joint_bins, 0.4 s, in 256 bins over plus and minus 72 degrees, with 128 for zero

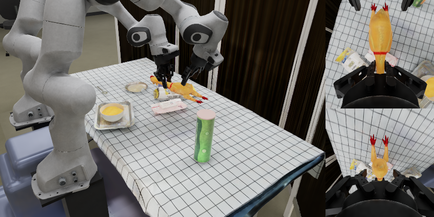R joints 23 19 -24 -111 33 117 10, 582 -164 187, -11 37 -92, -96 -29 0, 85. L joints 21 28 -47 -122 16 150 -6, 546 -41 131, 8 -25 -97, -96 -29 0, 25. Camera -143 -1017 700, 48 71 -51, 83 -56 0

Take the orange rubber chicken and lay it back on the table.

128 132 131 125 131 135 126 255 128 128 128 128 128 128 128 1
